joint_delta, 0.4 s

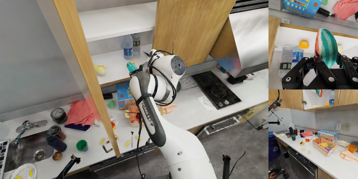R joints 1 -11 0 -100 26 131 -36, 647 78 633, 66 35 -67, -46 89 0, 41. Camera 91 159 1174, 62 -9 -78, -15 -99 0

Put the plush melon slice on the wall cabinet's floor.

R537763527791473486530460
